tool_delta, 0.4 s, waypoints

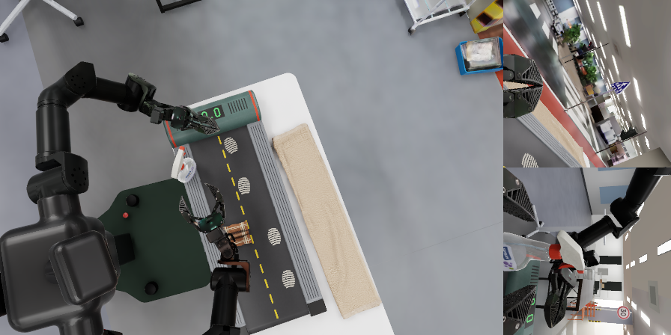R -195 1226 87, -50 5 86, 86 0 51, 85. L -116 1265 301, 95 -4 -32, -27 39 -88, 0. Camera 1477, 1 99 12, 100 -1 0

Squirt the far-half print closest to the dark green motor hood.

R500500518500500500499 L500500500
